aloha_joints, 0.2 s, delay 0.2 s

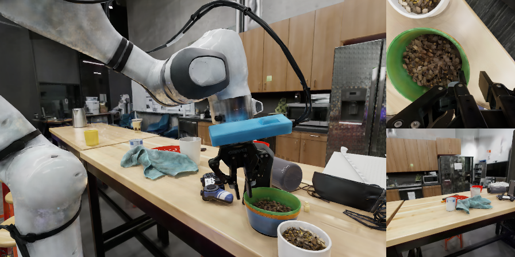R joints -10 -36 -43 -148 -30 125 -63, 244 -345 81, 7 -12 -99, -51 85 -14, 24. Camera -168 -470 295, 84 51 -15, 52 -86 -4
[-0.173, -0.630, -0.745, -2.589, -0.516, 2.177, -1.104, 0.27]

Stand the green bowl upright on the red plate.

[-0.177, -0.605, -0.758, -2.604, -0.531, 2.230, -1.088, 0.28]
